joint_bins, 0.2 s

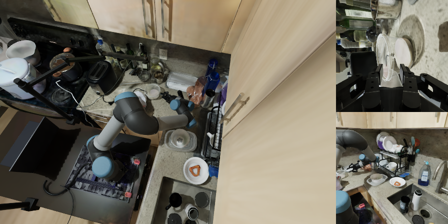R joints -201 -47 86 -87 -31 -46, 669 114 94, -2 92 -39, 1 -39 -92, 31. Camera 144 -368 1198, 35 28 -89, 64 -77 1

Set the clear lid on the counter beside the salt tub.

132 128 133 118 131 134 92
